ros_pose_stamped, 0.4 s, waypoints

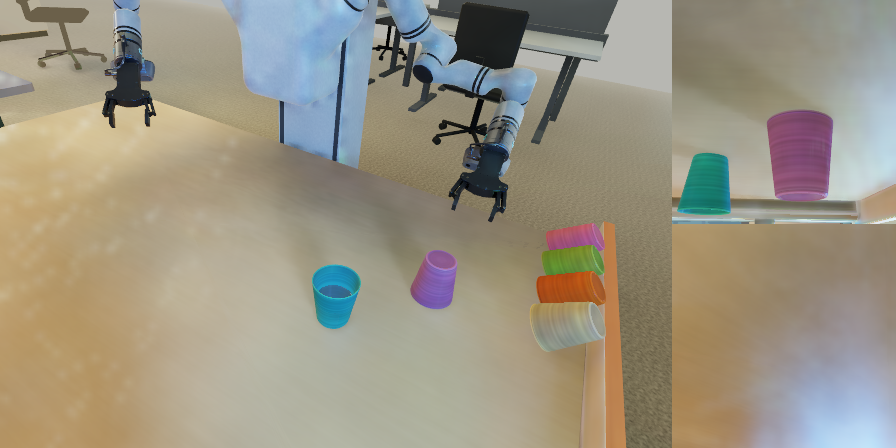R 354 -157 172, 56 56 -62, -71 71 1, 64. L 183 553 137, 90 6 -43, -8 100 -2, 63. Camera 852 616 513, -73 -37 -58, -50 86 8
right_pose: {position: {x: 0.3545, y: -0.1574, z: 0.1722}, orientation: {x: -0.343, y: 0.831, z: 0.170, w: 0.404}}
right_gripper: {position: 0.0636}
left_pose: {position: {x: 0.1827, y: 0.5530, z: 0.1374}, orientation: {x: -0.037, y: 0.844, z: 0.011, w: 0.535}}
left_gripper: {position: 0.0628}

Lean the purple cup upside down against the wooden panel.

right_pose: {position: {x: 0.3544, y: -0.1572, z: 0.1722}, orientation: {x: -0.343, y: 0.831, z: 0.171, w: 0.404}}
right_gripper: {position: 0.0642}
left_pose: {position: {x: 0.2109, y: 0.5396, z: 0.1201}, orientation: {x: 0.003, y: 0.833, z: 0.001, w: 0.554}}
left_gripper: {position: 0.0642}
